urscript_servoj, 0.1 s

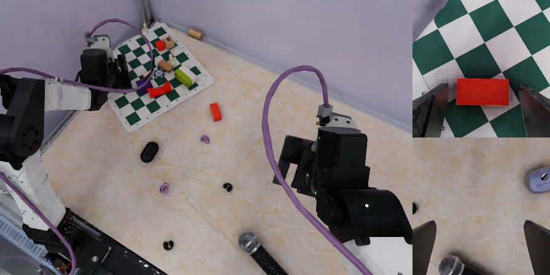R joints 29 98 89 -45 10 12, 386 -117 191, 57 14 -81, 24 -97 1, 87. L joints 21 117 60 24 -12 -9, 467 518 26, 68 49 -54, 58 -81 1, 69. Camera 142 -5 753, 35 19 -92, 49 -87 1
servoj([0.5123, 1.7047, 1.5545, -0.7872, 0.1785, 0.2098]) # right
rq_move(0) # right
servoj([0.3682, 2.0419, 1.0398, 0.4261, -0.2043, -0.1644]) # left
rq_move(53) # left

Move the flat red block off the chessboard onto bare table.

rq_move(63) # left
